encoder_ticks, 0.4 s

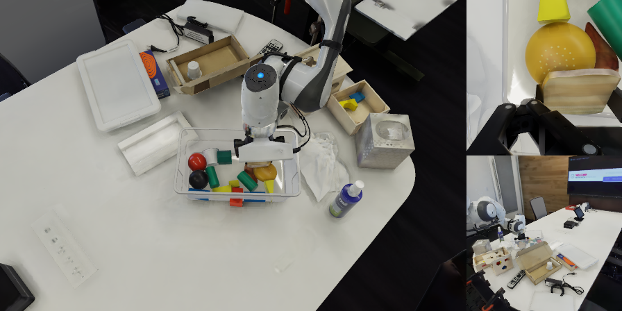R joints 27 82 -9 -53 19 137 141, 696 304 23, 3 12 -99, 77 -64 -6, 68. Camera 1058 588 941, -31 -34 -89, -74 67 0
2358,2985,1950,1442,2259,3607,3656,68

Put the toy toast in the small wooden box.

2367,2905,1945,1356,2261,3607,3651,28
